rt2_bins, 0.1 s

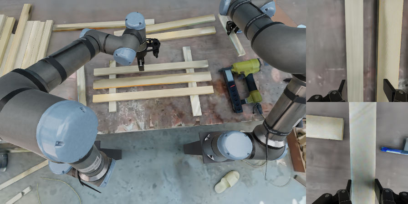R 662 -553 89, -1 0 -100, 18 -98 0, 42. L 473 13 109, 0 0 -100, -100 0 0, 68. Camera -3 -24 895, 30 -1 -95, -8 -100 -1

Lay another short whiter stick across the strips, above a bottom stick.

0 128 128 133 128 128 128 250 126 134 133 128 128 128 56
